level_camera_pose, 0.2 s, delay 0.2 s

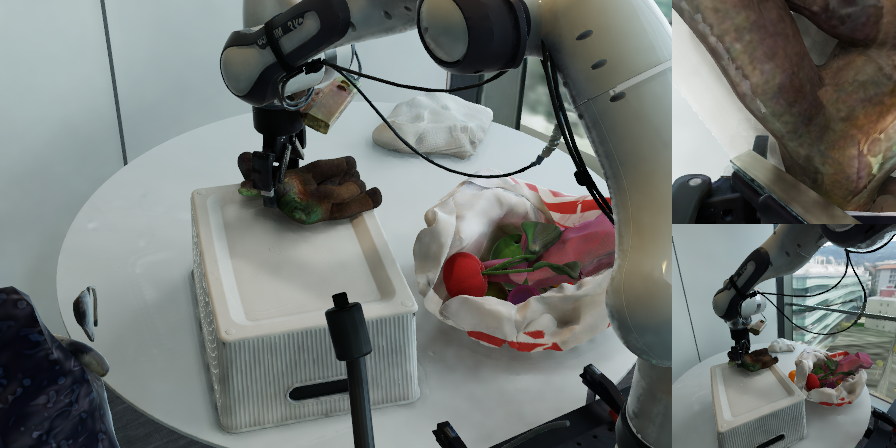R -83 847 1291, 2 100 -2, -34 -2 -94, 81. Camera 1017, 0 57 82, 100 0 0
R479712573502600498466498406081

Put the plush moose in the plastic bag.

R478712574500600500465500406022
